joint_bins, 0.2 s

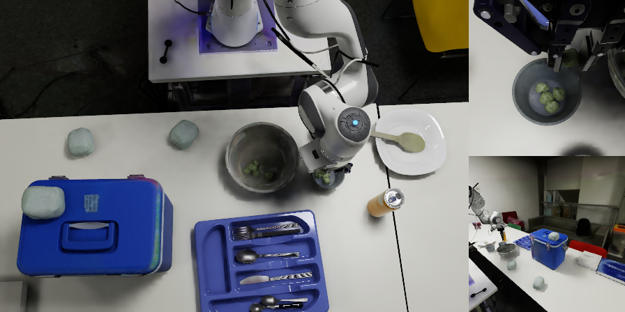R joints 17 18 9 -128 -4 146 53, 496 239 120, 1 1 -100, -40 -92 -1, 25. Camera 789 0 1248, -28 0 -96, 1 100 -1

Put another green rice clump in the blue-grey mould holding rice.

130 137 127 131 126 134 129 74
